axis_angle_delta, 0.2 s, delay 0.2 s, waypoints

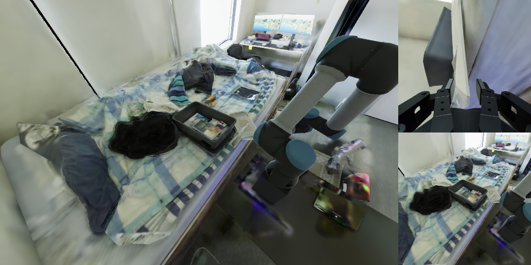R 225 -233 37, 70 71 -10, 4 -17 -98, 33. Camera 63 505 769, 48 -44 -76, -70 -71 -4

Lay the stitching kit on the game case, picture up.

position: 1.0 0.8 -0.7; rotation: 0.67 -0.73 0.10 8.2; gripper: 3.4
